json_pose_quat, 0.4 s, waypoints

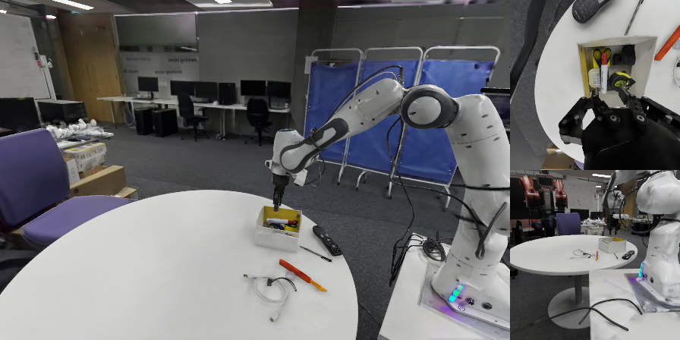R 650 78 138, 2 2 -100, -39 92 0, 50. Camera 147 882 681, 58 -73 -37, -77 -63 4
{"arm": {"position": [0.650, 0.078, 0.138], "rotation": [0.013, -0.197, 0.980, 0.005], "gripper": 0.050}}

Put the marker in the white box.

{"arm": {"position": [0.623, 0.106, 0.225], "rotation": [-0.001, -0.028, 1.000, -0.001], "gripper": 0.087}}
